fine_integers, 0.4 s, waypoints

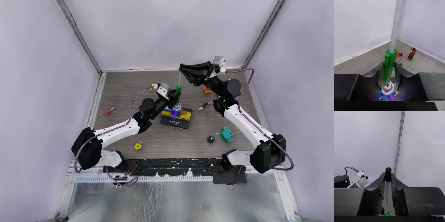R 306 -46 475, 34 80 49, 89 -45 11, 15. L 314 -21 295, 73 -67 11, -68 -73 5, 27. Camera -164 11 956, 49 2 -87, -1 -100 -3
30559,-4581,47513,-10058,-7594,-18682,1481,31408,-2131,29479,16755,-5998,18340,2685

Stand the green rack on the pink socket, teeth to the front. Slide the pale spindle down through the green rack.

31356,-3660,47470,-10549,-7668,-17874,0,31358,-2312,29735,16533,-6601,18609,2284
